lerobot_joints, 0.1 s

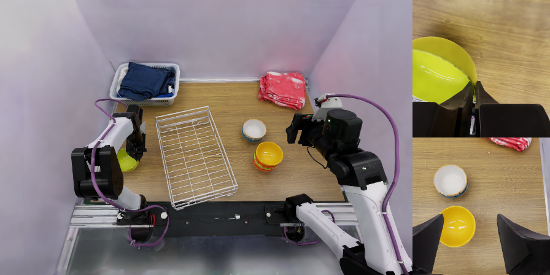R joints 13 45 67 -51 11 6, 234 -281 299, 88 1 -48, 1 -100 0, 71. L joints 2 91 61 -59 -9 -4, 236 342 63, 1 16 -99, 10 -98 -16, 5. Camera -112 45 855, 49 -1 -87, -1 -100 0
{"right_j1.pos": 12.9, "right_j2.pos": 44.9, "right_j3.pos": 66.8, "right_j4.pos": -50.9, "right_j5.pos": 11.1, "right_j6.pos": 5.7, "right_grip.pos": 83, "left_j1.pos": 2.1, "left_j2.pos": 91.1, "left_j3.pos": 61.2, "left_j4.pos": -58.8, "left_j5.pos": -9.4, "left_j6.pos": -3.6, "left_grip.pos": 5}

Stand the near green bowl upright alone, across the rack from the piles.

{"right_j1.pos": 12.9, "right_j2.pos": 44.9, "right_j3.pos": 66.8, "right_j4.pos": -50.9, "right_j5.pos": 11.1, "right_j6.pos": 5.7, "right_grip.pos": 83, "left_j1.pos": 1.7, "left_j2.pos": 91.3, "left_j3.pos": 59.5, "left_j4.pos": -53.7, "left_j5.pos": -9.7, "left_j6.pos": -4.0, "left_grip.pos": 0}
